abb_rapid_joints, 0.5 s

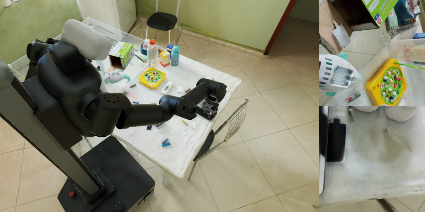R joints -64 -13 25 -29 -8 67 24, 616 -306 29, 26 8 -96, 15 -99 -5, 42. L joints 33 8 61 -139 1 45 -78, 260 453 209, 74 -31 -60, -37 -93 2, 18. Camera -128 -625 1090, 42 44 -80, 73 -68 1
T_ROB_R: MoveAbsJ [-64.0,-13.1,25.3,-29.3,-8.4,67.4,24.5], vmax, fine, tool0;
T_ROB_R: g_MoveTo 41.8;
T_ROB_L: MoveAbsJ [33.4,8.4,61.2,-138.9,0.8,45.3,-77.5], vmax, fine, tool0;
T_ROB_L: g_MoveTo 18.2;

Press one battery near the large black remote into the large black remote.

T_ROB_R: MoveAbsJ [-63.7,-13.2,26.0,-29.3,-9.7,67.0,23.8], vmax, fine, tool0;
T_ROB_R: g_MoveTo 0.0;
